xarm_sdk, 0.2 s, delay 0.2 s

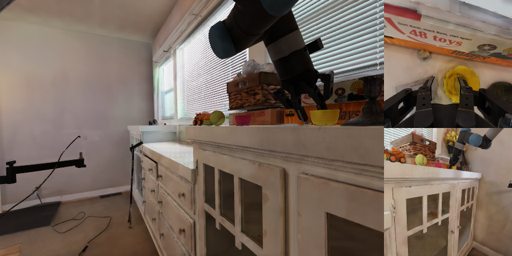R 762 -289 31, 40 -18 -90, -12 -98 15, 35. Camera 233 -449 14, 65 76 -3, 76 -65 -3
arm.set_servo_cartesian([762.2, -289.0, 31.0, 170.6, -24.7, -3.0])
arm.set_gripper_position(351)

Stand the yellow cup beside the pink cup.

arm.set_servo_cartesian([764.1, -289.3, 31.0, 170.4, -24.8, -3.0])
arm.set_gripper_position(2)
